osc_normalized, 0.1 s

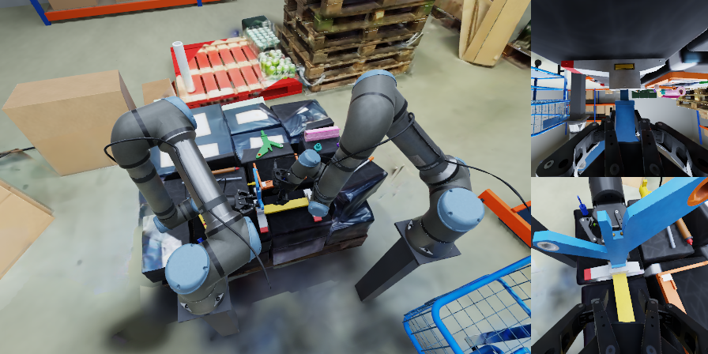R 386 64 105, 9 44 -89, 99 -16 2, 61. L 387 148 99, 1 -97 -24, 100 1 1, 37. Camera -264 245 1146, 59 -12 -79, -22 -98 -1

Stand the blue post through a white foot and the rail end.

[0.000, 0.000, 0.000, 0.000, 0.000, 0.000, -0.40, 0.000, 0.000, -0.009, 0.000, 0.000, 0.000, 1.00]
